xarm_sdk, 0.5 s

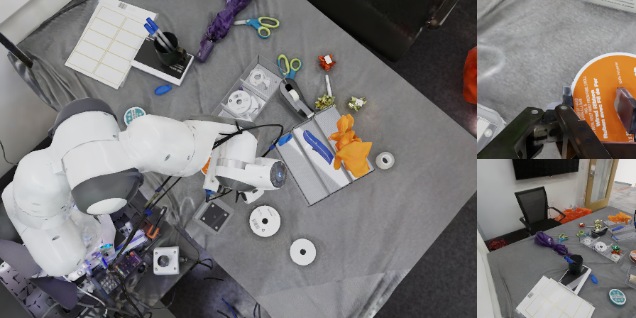R 395 -129 68, -24 53 -81, 88 48 4, 43. Camera 264 -367 1351, 17 16 -97, 70 -72 0
arm.set_servo_cartesian([395.0, -128.8, 67.7, 177.0, -35.3, 120.2])
arm.set_gripper_position(414)

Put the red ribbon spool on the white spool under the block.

arm.set_servo_cartesian([393.4, -135.0, 89.9, 176.6, -35.1, 120.3])
arm.set_gripper_position(27)
